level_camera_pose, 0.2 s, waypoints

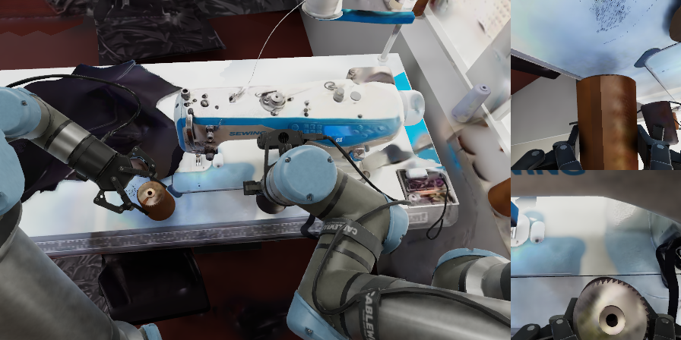R 67 680 310, -3 93 37, 100 0 9, 65. L -187 681 281, 78 49 -38, 49 -11 86, 60. Camera 764, 3 89 46, 100 -4 0
R517670328497593537600500509065 L453670320578549462549489586060

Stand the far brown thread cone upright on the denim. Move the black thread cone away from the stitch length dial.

R517674328496593537600501508088 L452676320582542462542500591043
